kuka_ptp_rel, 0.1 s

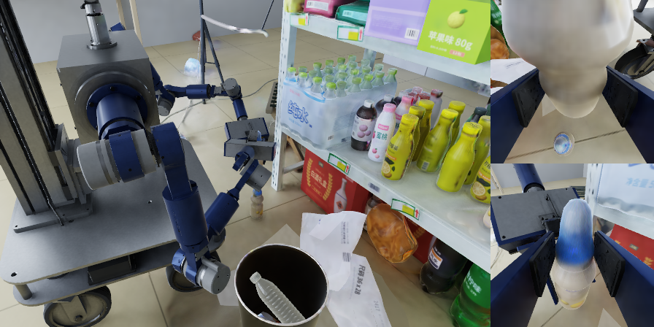R joints -85 86 59 -109 38 47 -31, 425 53 400, 51 79 -34, 84 -54 1, 38. L joints -113 -78 128 -85 -76 68 67, 425 57 314, -8 -86 -50, -100 9 0, 55. Camera 6 -865 998, 31 76 -56, 93 -38 0

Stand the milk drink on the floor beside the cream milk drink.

R: PTP_REL {A1 -0.01, A2 -0.03, A3 -0.01, A4 0.02, A5 0.05, A6 -0.07, A7 -0.01}
R: GRIP(64.3)
L: PTP_REL {A1 0.00, A2 -0.04, A3 -0.06, A4 -0.03, A5 0.03, A6 0.01, A7 0.00}
L: GRIP(14.2)
